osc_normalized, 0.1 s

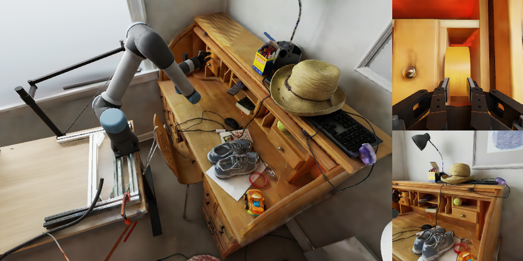R 665 307 446, 95 32 0, 0 0 100, 27. Camera 113 -748 1139, 25 58 -78, 92 -40 0

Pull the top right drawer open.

[-0.150, -0.056, 0.001, 0.000, 0.000, 0.000, 0.35]
